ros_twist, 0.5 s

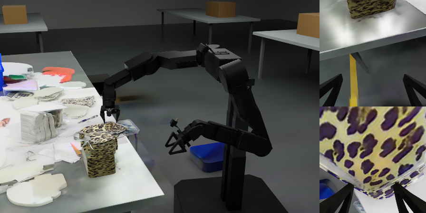R 693 -179 20, 0 0 -100, 100 -7 0, 64. L 427 266 52, 82 7 -56, 0 -99 -12, 99. Base. Camera 688 1731 803, -14 -93 -34, -99 15 0

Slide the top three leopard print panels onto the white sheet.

right_twist: {linear: {x: 0.001, y: 0.000, z: 0.001}, angular: {x: 0.00, y: 0.00, z: 0.00}}
right_gripper: {position: 0.065}
left_twist: {linear: {x: 0.000, y: 0.000, z: 0.000}, angular: {x: 0.00, y: 0.00, z: 0.00}}
left_gripper: {position: 0.099}
cmd_vel: {linear: {x: -0.008, y: 0.026}, angular: {z: 0.000}}
